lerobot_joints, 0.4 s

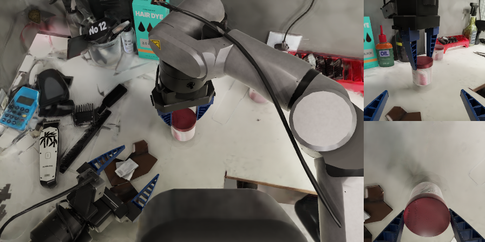R joints -117 -29 94 -56 63 -85 127, 442 -13 83, -1 1 -100, 24 -97 -1, 55. L joints 24 23 -3 -144 -98 -33 -34, 331 82 95, 74 -67 0, -67 -74 1, 90. Camera -1 10 857, 49 -2 -87, -2 -100 1
{"right_j1.pos": -116.8, "right_j2.pos": -29.5, "right_j3.pos": 94.1, "right_j4.pos": -55.6, "right_j5.pos": 62.8, "right_j6.pos": -85.1, "right_j7.pos": 126.6, "right_grip.pos": 55, "left_j1.pos": 24.0, "left_j2.pos": 22.8, "left_j3.pos": -3.3, "left_j4.pos": -143.6, "left_j5.pos": -98.4, "left_j6.pos": -33.3, "left_j7.pos": -34.2, "left_grip.pos": 89}

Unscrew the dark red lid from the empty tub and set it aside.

{"right_j1.pos": -122.2, "right_j2.pos": -29.8, "right_j3.pos": 95.1, "right_j4.pos": -62.5, "right_j5.pos": 59.5, "right_j6.pos": -84.5, "right_j7.pos": 132.9, "right_grip.pos": 14, "left_j1.pos": 24.0, "left_j2.pos": 22.8, "left_j3.pos": -3.3, "left_j4.pos": -143.6, "left_j5.pos": -98.4, "left_j6.pos": -33.3, "left_j7.pos": -34.2, "left_grip.pos": 88}
